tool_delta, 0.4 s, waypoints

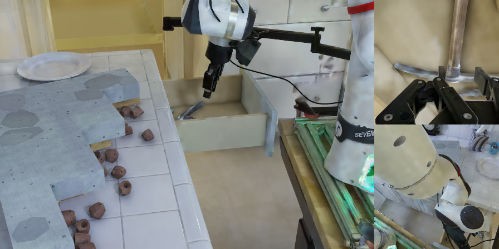R 69 630 1256, -17 98 9, -35 3 -94, 45. Camera 569, 0 51 86, 100 0 0

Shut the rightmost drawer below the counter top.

R575494435500497501475
